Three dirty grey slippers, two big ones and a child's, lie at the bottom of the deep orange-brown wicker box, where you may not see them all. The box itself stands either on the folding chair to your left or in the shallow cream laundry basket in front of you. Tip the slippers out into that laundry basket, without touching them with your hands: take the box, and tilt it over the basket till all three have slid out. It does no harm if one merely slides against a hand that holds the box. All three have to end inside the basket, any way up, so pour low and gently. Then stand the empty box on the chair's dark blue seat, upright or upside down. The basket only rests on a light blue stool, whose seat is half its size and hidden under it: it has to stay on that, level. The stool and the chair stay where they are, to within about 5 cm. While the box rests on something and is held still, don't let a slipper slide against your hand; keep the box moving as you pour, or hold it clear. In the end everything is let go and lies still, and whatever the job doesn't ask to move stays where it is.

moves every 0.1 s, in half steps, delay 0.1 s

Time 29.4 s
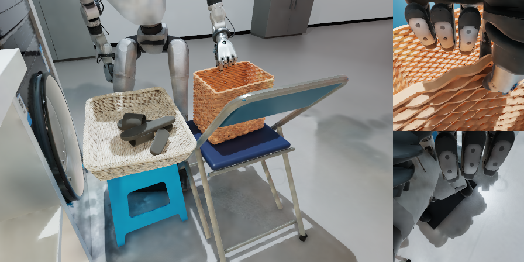C534 R415613529578550538536415539090e396534515 L527585481482598505533511406008e513505512

L540490495490496481495
L540488495490496481495
L540490495491498482495
L537490496491498484495
L537492496491498484495
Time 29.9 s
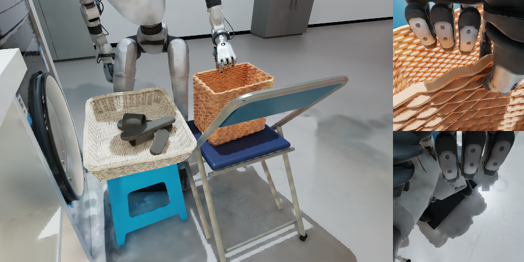C534 R415613529578550538536415539090e396534515 L528586480486599504532508405008e513507512

L535492496491496484495
L535488497493496485495
L535484497494494487495
L535482496494494487495
L535482497494494487495
